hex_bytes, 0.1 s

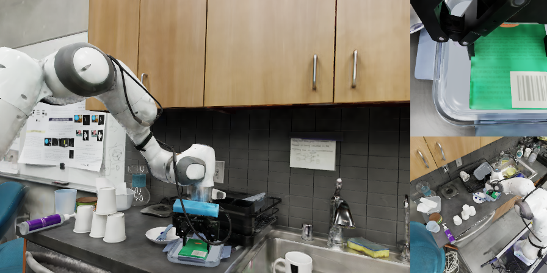R -17 367 843, -4 100 -2, 98 3 -21, 76. Camera 381, 0 -1 100, 100 -3 0

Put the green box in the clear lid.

800800800800800800979
